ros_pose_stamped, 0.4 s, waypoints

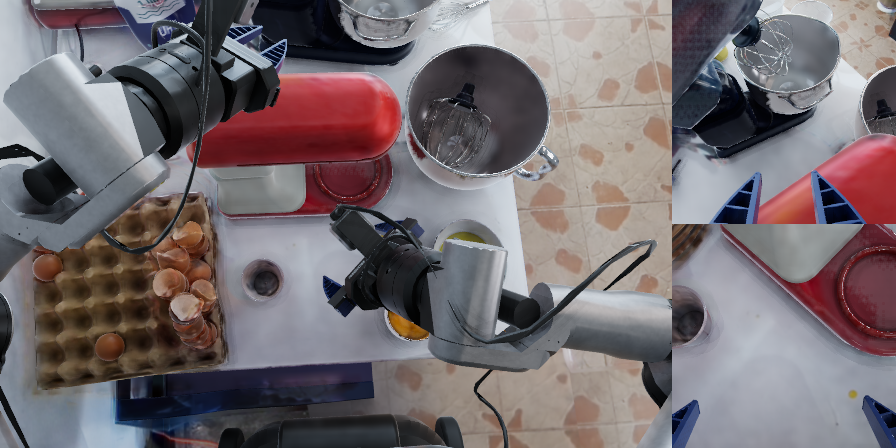R 328 -55 164, 37 37 -85, 68 -73 -3, 100. L 544 36 406, 65 -46 -61, -57 -82 0, 29. Camera 188 -21 1005, 22 -1 -98, -7 -100 0
right_pose: {position: {x: 0.3280, y: -0.0555, z: 0.1636}, orientation: {x: -0.898, y: -0.347, z: -0.248, w: 0.111}}
right_gripper: {position: 0.0997}
left_pose: {position: {x: 0.5442, y: 0.0357, z: 0.4061}, orientation: {x: 0.856, y: -0.270, z: 0.419, w: 0.134}}
left_gripper: {position: 0.0293}

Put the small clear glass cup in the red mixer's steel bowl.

right_pose: {position: {x: 0.2944, y: 0.0608, z: 0.1173}, orientation: {x: -0.828, y: -0.486, z: -0.239, w: 0.144}}
right_gripper: {position: 0.1002}
left_pose: {position: {x: 0.5441, y: 0.0355, z: 0.4060}, orientation: {x: 0.856, y: -0.270, z: 0.419, w: 0.134}}
left_gripper: {position: 0.0305}
